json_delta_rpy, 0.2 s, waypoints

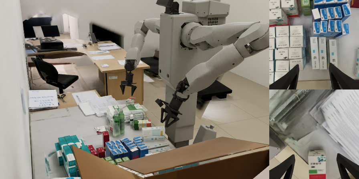R 292 -304 120, 17 18 -97, 75 -67 1, 70. L 339 450 231, 49 -2 -87, -3 -100 0, 52. Camera 960 1702 925, -32 -88 -34, -94 34 0

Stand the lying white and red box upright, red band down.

{"right": {"position": {"x": -13.0, "y": -23.3, "z": -9.1}, "rotation": {"roll": -0.6, "pitch": 0.6, "yaw": 0.9}, "grip": 0.79}, "left": {"position": {"x": -0.1, "y": 0.1, "z": -0.1}, "grip": 0.58}}
